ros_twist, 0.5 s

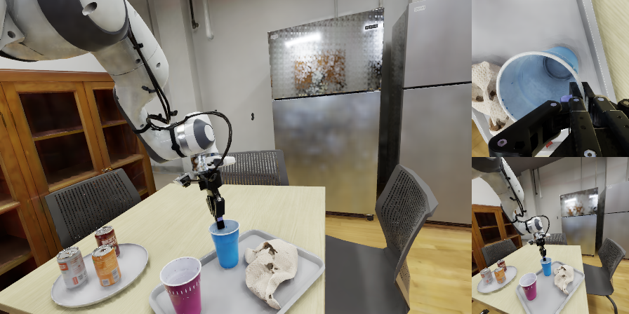R 585 -64 111, -23 -20 -95, 72 63 -30, 6. Camera -20 -358 490, 91 33 -25, 31 -94 -11

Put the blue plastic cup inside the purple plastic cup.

twist: {linear: {x: -0.021, y: -0.018, z: 0.009}, angular: {x: -0.14, y: 0.16, z: 0.00}}
gripper: {position: 0.007}
